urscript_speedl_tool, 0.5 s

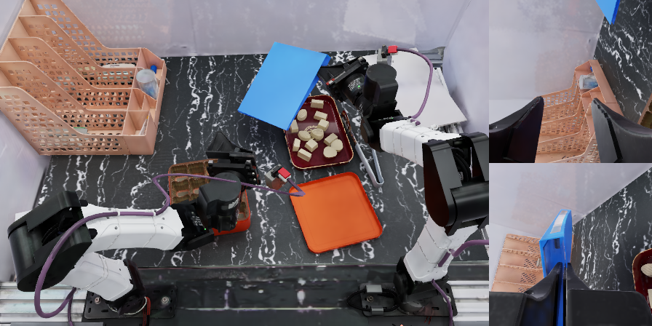R 163 711 711, -37 9 92, 45 89 9, 2. L -64 721 504, 18 8 98, 14 98 -11, 51. Camera 929, -2 85 53, 100 3 0

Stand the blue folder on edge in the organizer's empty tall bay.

speedl(in_tool([-0.185, 0.033, -0.022, -0.13, -0.13, 0.54]), a=5) # right
rq_move(255) # right
speedl(in_tool([0.002, 0.001, 0.000, 0.00, 0.01, 0.01]), a=5) # left
rq_move(117) # left
